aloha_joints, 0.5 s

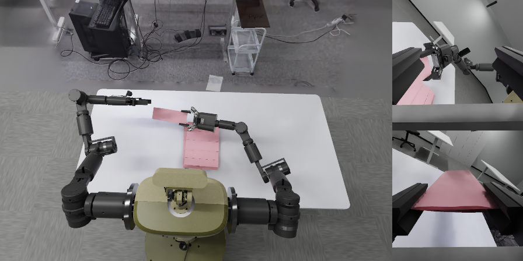R joints -56 80 61 -73 94 55 -102, 530 44 242, 24 95 -18, 85 -12 51, 62. L joints -141 -85 76 -62 -88 105 16, 532 205 381, 0 -100 -1, -62 0 78, 75. Camera -142 -41 1379, 46 0 -89, 4 -100 2
[-2.455, -1.476, 1.332, -1.074, -1.538, 1.830, 0.281, 0.97, -0.973, 1.393, 1.072, -1.267, 1.644, 0.968, -1.784, 0.80]

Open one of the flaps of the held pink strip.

[-2.455, -1.476, 1.332, -1.074, -1.538, 1.830, 0.282, 1.00, -0.871, 1.270, 1.316, -1.193, 1.914, 1.435, -2.050, 0.76]
